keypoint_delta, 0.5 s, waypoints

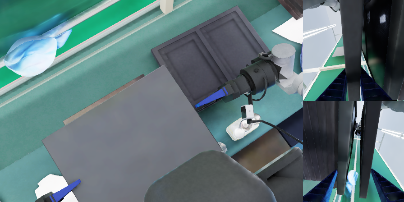R 147 877 239, -87 7 -49, 2 -98 -17, 75. L -196 840 13, 83 2 56, -9 99 10, 24. Camera 1124, 0 96 28, 100 0 0

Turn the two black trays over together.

R499508497504501490501490503 L501507500502483497497518503
